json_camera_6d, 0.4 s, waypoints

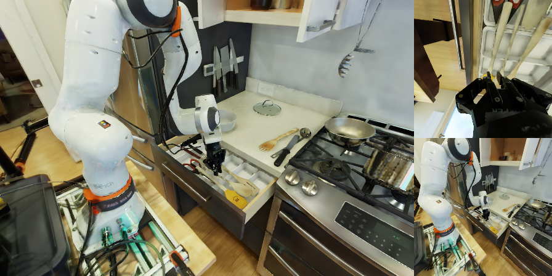R 48 152 913, 16 93 34, 65 -36 67, 24. Camera 627, -3 -82 -58
{"arm": {"position": [0.048, 0.152, 0.913], "rotation": [-0.746, -0.106, 0.658, 0.646, -0.359, 0.674], "gripper": 0.024}}

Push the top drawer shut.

{"arm": {"position": [-0.027, 0.144, 0.866], "rotation": [-0.938, 0.004, 0.346, 0.328, -0.311, 0.892], "gripper": 0.014}}
